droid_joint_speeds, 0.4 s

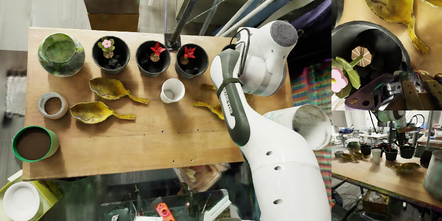R joints -10 33 -4 -82 -3 123 -55, 724 -182 141, 10 -11 -99, -68 72 -14, 4. Camera 444 211 842, 16 -21 -97, -2 -98 21

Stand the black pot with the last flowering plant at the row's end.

[0.00, 0.07, 0.00, -0.07, -0.01, 0.13, 0.01, 1.00]
